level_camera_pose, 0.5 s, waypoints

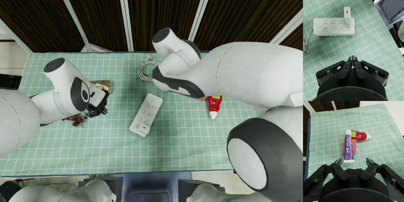R 199 711 394, 48 87 -8, -17 1 -98, 85. L -208 732 251, 23 97 -12, -45 0 -89, 1. Camera 852, 2 92 38, 100 -2 0
R550678349548587492483501402085 L448683313523597488455500411001

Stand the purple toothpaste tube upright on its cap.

R563675354556582492488499401085 L448683313523597488455500411000
